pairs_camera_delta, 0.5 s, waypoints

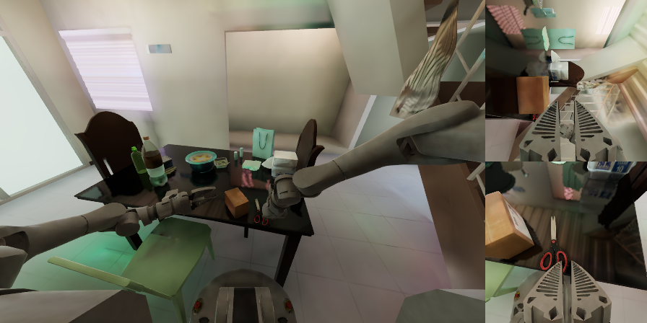R 136 292 703, -2 61 79, 100 1 1, 19. L -146 154 672, 87 -23 44, 1 -88 -48, 36. Base. Camera 631, 2 -88 -48

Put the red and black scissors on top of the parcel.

R: position x=+1 y=+7 z=+5 rotation rx=-0.4 ry=+0.1 rz=+0.1 grip=-1 | L: position x=+0 y=+0 z=+0 rotation rx=+0.0 ry=-0.1 rz=+0.0 grip=-1 | base forward=+0 left=+0 turn_left=+0.0
